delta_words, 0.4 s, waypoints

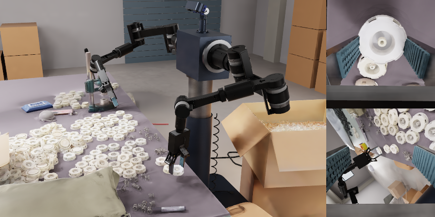R -266 623 1822, 39 52 -76, 17 77 61, 79. L 61 826 1446, -6 99 13, -75 4 -66, 58. Camera 873, 0 34 94, 100 0 0

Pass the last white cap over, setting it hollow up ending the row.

R left 6 up 2 away 6 tipaway 1 cw 1 open 3 L right 1 down 6 near 4 tipnear 3 tipright 1 close 11
